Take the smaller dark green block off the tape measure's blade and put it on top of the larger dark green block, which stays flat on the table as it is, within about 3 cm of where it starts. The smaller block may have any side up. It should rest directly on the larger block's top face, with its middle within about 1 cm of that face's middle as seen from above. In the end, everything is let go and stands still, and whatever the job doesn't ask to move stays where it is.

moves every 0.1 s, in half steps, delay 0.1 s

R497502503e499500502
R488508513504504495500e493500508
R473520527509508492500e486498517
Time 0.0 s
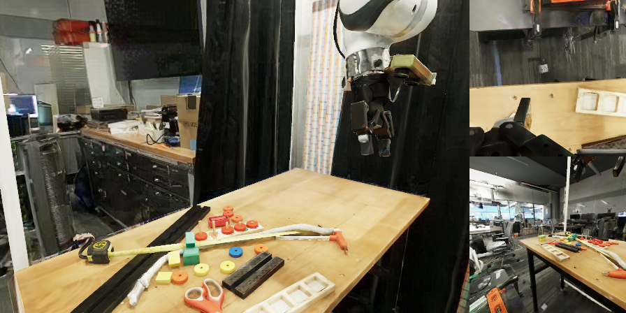C515 R573542387503593464426477437082e617468303

R453532544517514486500e479498527
R434544559523520480500e467498538
R415552570528524477500e459500546
R399560577532526477500e447502550
R381564580538528478500e437504554
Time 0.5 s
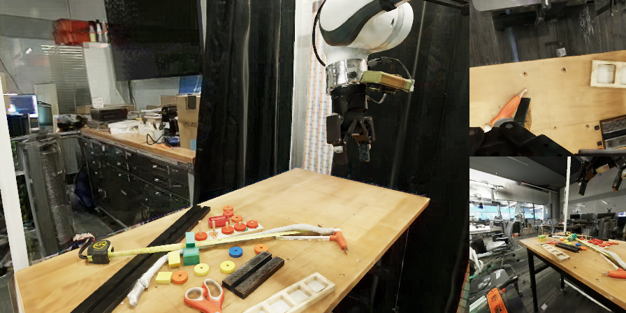C515 R565548394505596472420488441082e614468306

R364566581542530479500e427506555
R347566574545532484500e419510552
R331568565547532489500e412514548
R320568553547530496500e407518542
R312568538547528504500e405522536
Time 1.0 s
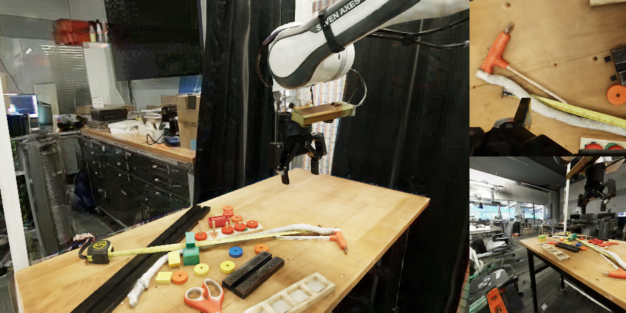C515 R536562408512599499410511458082e600470316

R307566522545524510500e406524527
R308562505541522515500e404528519
R314558491536518519500e407530509
R326552480531516522500e413530502
R343548472527514521500e421530499
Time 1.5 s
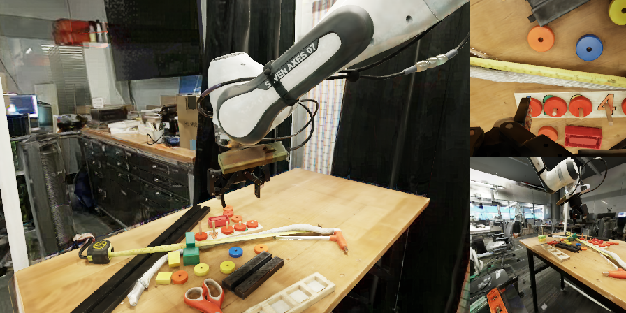C515 R499575407504597524404511472082e584474320

R363542468523512522500e430528495
R384534468519510519500e441524494
R412526475514508515500e456520495
R441514488509506511500e470514497
R466504500506504506500e482508498
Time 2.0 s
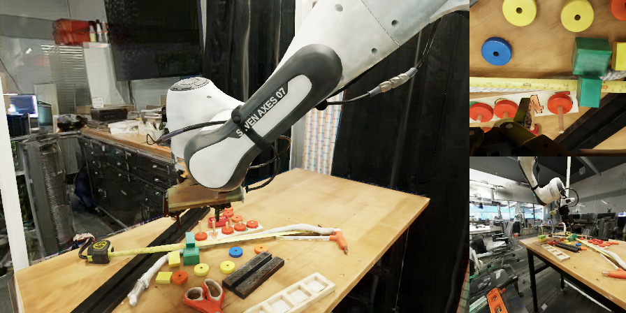C515 R475583399494594534402502478082e573478319

R485498508505504504500
R493496508
R496496507
R498498508
R498498508
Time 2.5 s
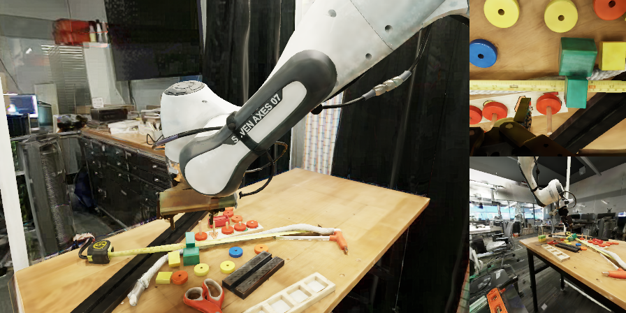C515 R472584399492593536402500479082e571479319

R498498506
R497500503
hold
hold
hold
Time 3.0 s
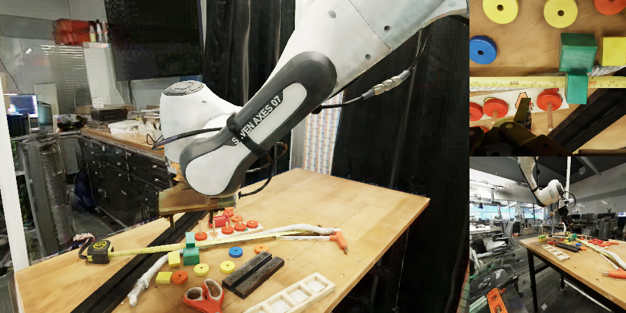C515 R472583399492593537402500480082e571479318

hold
hold
hold
R495524515504500501468
R488546532507500504468
R485562541511500505470
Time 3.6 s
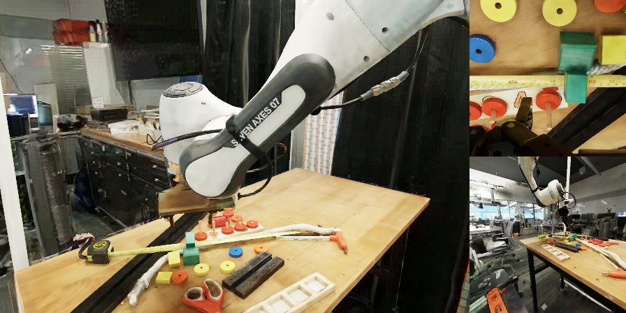C515 R471584400492592538402499480075e570480319

R489556534507502504479
R491552529508502502487
R490540524505502504500
R491532522507502504500
R493528521505502504500
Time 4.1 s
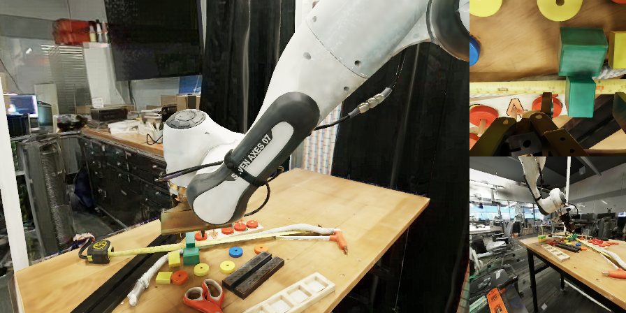C515 R470594406489590543402498480050e563484321

R495524517
R495520515504500501500
R494518513
R496516513504500501500
R496516511
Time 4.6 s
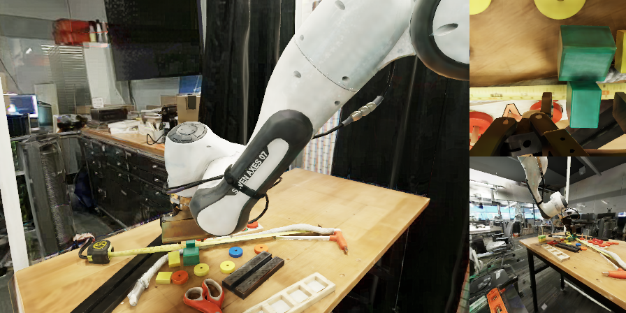C515 R469599409488589545402497480050e560486322

R496516511504502501500
R498510508
R499506504
hold
hold
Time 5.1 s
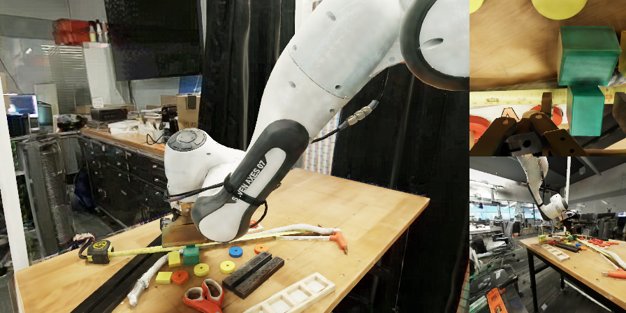C515 R468601410488588547402497481050e558488322

hold
hold
R502500501499500502460
R500500500499500502460
R502502501500500500460
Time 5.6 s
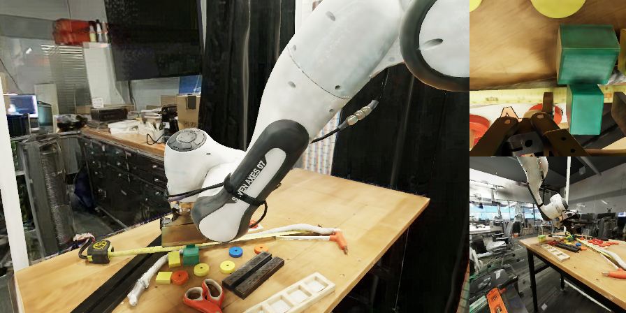C515 R468601411488587547402497481044e558488322

R503502499498500499461
R503502499498500499469
R503502499498500499477
R503502499498500499477
R503502499498500499477
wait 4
R501476504
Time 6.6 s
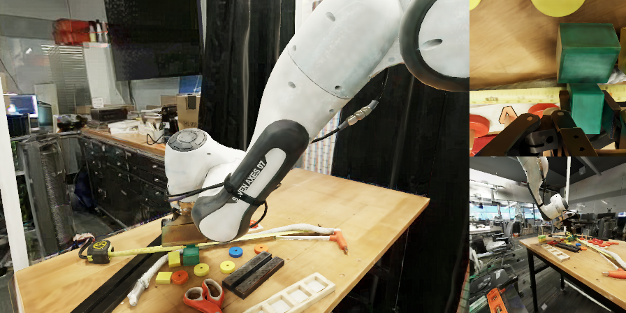C515 R468601411488587547402496481023e558488322

R499450510
R502440501487500496490
R504438487473500492490
R508450469461498490490
R508462461457496489490
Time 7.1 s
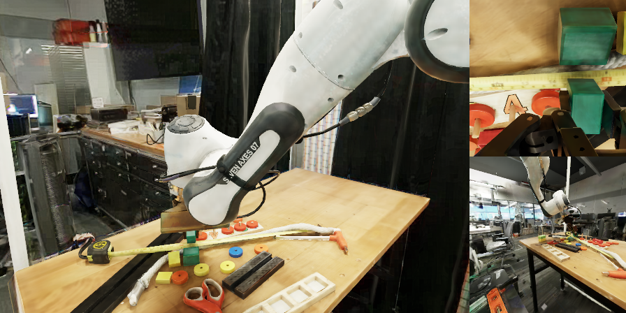C515 R469596411490591540401497484023e561487324

R504474468469496492490
R503488470471496493490
R503500470473496494490
R503504470473496494490
R498502480481498494490
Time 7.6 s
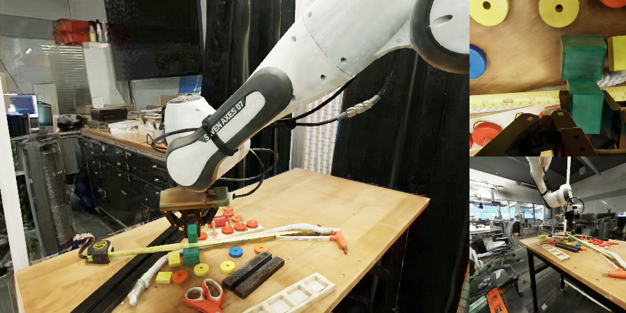C515 R471593406495598520401498485023e563486327

R495506490483498495490
R492510491481498494490
R492516493479498493490
R491518495478498495490
R490514499484496497490
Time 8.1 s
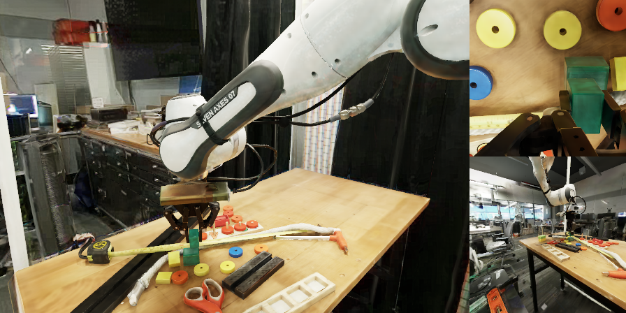C515 R472595403498600509401499485023e563487330

R487508500490496497490
R487502500494496498490
R488498498
R490496497
R492496500
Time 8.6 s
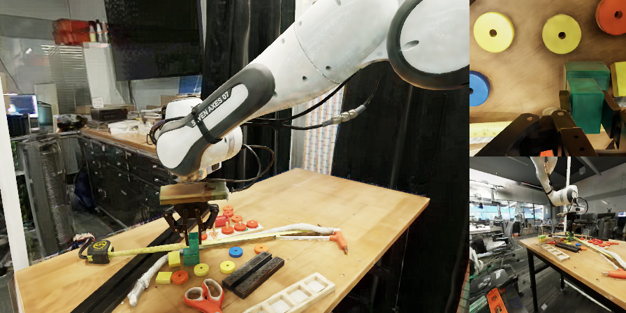C515 R472597403499600502401500485023e561490332

R494498500
R496500501
hold
hold
hold
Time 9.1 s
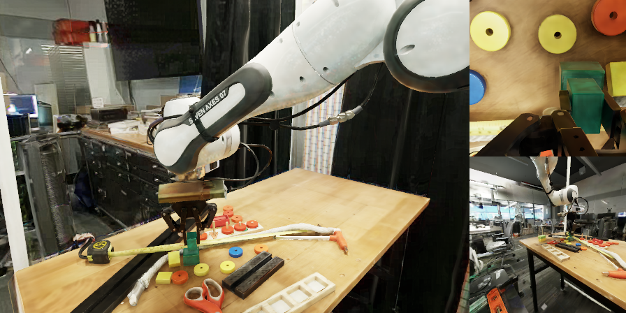C515 R471597403499600501401500484023e560491333

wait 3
R500504500
R500510500
R500516500
R498516499
R497514501
R497508501
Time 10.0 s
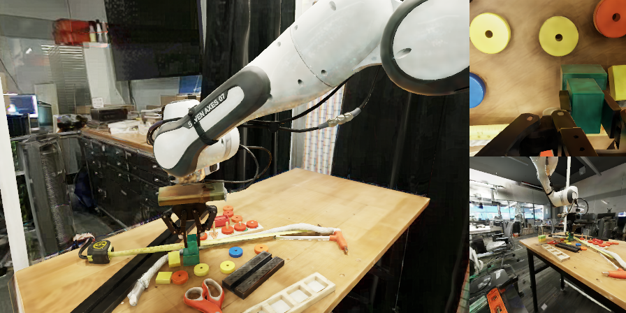C515 R471598402500600501401500484023e560491333

R495504503
R495502503
R495502503
R495502503
R497502503
hold
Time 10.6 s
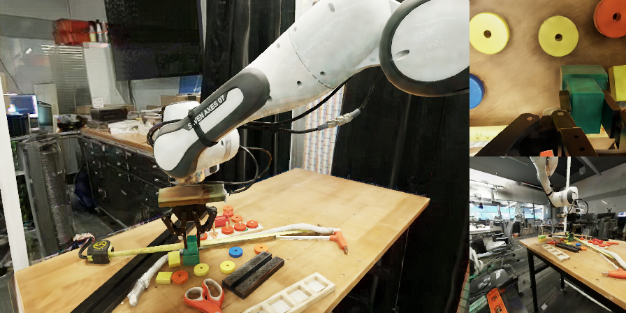C515 R471599403500600501401500484023e560491333

hold
hold
R501500498498500499540
R501498498498500499540
R503496499498500499540
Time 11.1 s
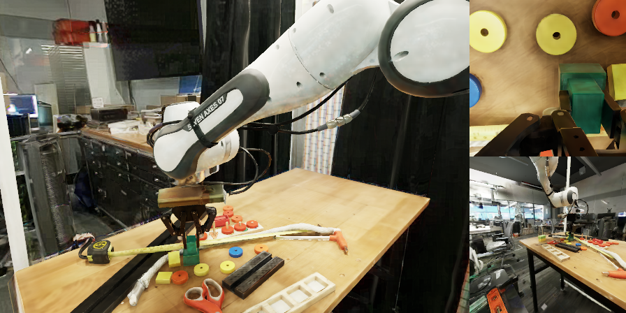C515 R470599403499600501401500484027e560492333

R503494499500500500540
R503462499500500500540
R503428499500500500535
R504380499499500497527
R509346497499500497519
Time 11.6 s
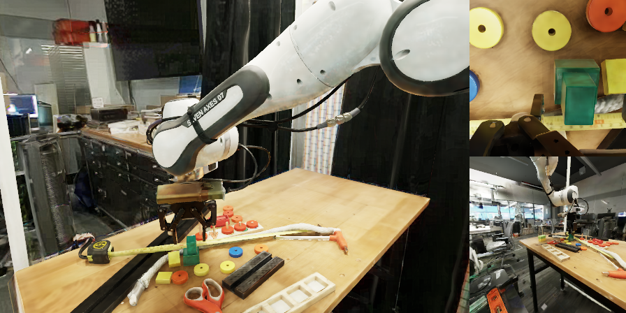C515 R469595403498600501401499484067e560491333

R514374496499500497511
R516420496
R518468497
R517496499500500494500
R517502499500500494500
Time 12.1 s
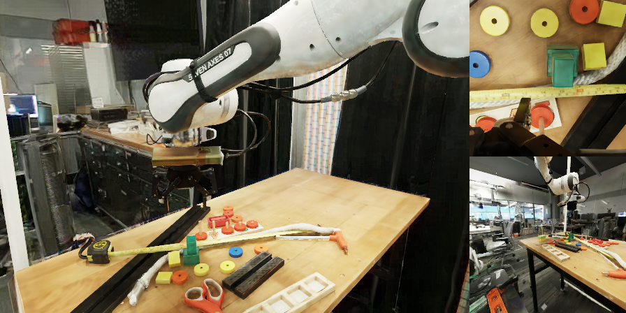C515 R468577403497600501401497484082e564487331

R515500500500500494500
R512500502
R510498503
R506498502
R502496501
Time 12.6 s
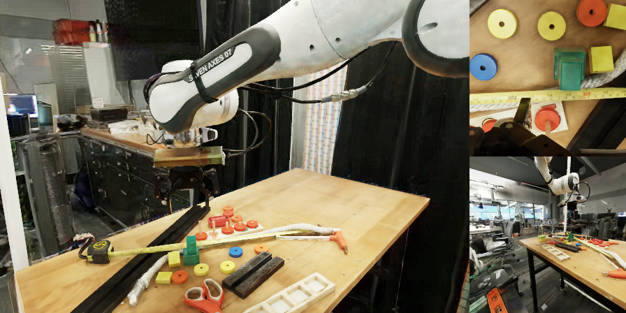C515 R470578403499600500401499484082e564487331

hold
hold
R498496499
hold
hold
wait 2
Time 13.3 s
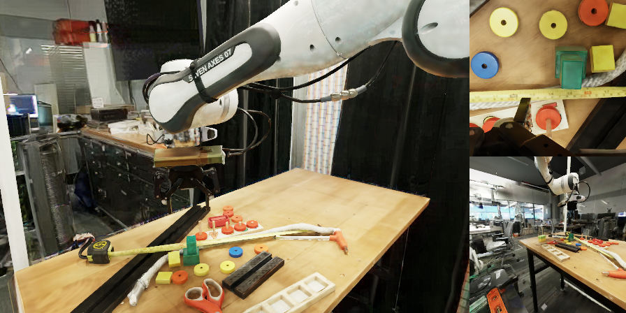C515 R470578403500600501401500483082e564487331

hold
hold
hold
hold
hold
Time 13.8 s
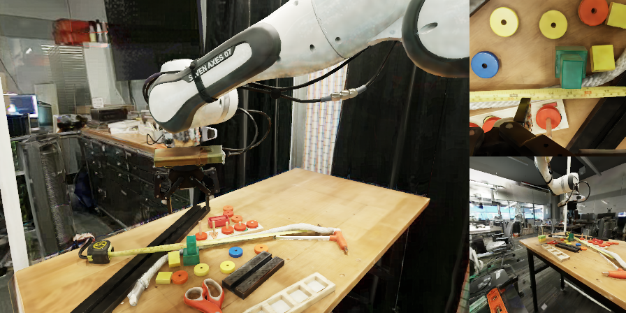C515 R470578403500600501401500483082e564487331

hold
hold
hold
hold
hold
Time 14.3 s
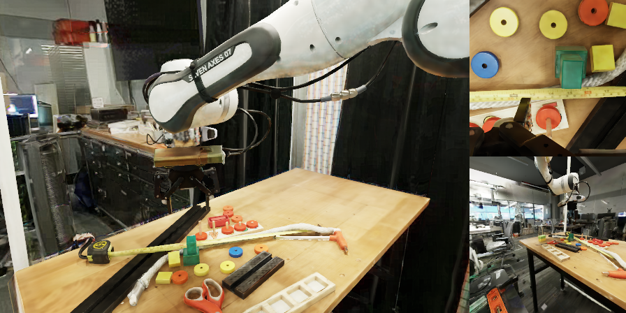C515 R470578403500600501401500483082e564487331

done
